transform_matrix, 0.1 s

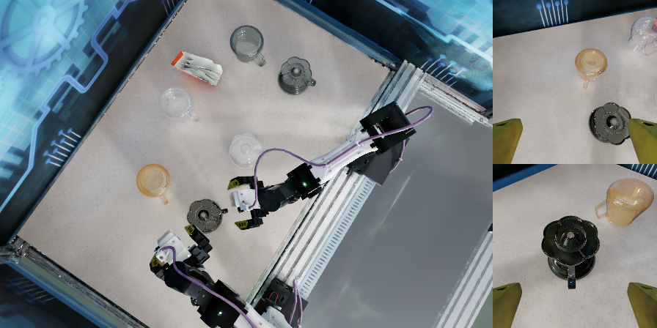R 248 93 130, 60 59 -55, 70 -71 1, 92. L 319 264 270, 73 -20 -65, -26 -97 1, 92. Camera 191 149 1394, 7 -14 -99, -84 -54 1
right matrix: 0.381 0.704 0.599 0.248 0.392 -0.710 0.585 0.093 0.837 0.012 -0.546 0.130; gripper: 0.092
left matrix: 0.633 -0.259 0.730 0.319 -0.165 -0.966 -0.200 0.264 0.756 0.006 -0.654 0.270; gripper: 0.092

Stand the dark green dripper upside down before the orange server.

right matrix: 0.378 0.705 0.600 0.248 0.385 -0.709 0.591 0.095 0.842 0.008 -0.539 0.129; gripper: 0.093
left matrix: 0.633 -0.259 0.729 0.319 -0.165 -0.966 -0.200 0.264 0.756 0.007 -0.654 0.270; gripper: 0.093
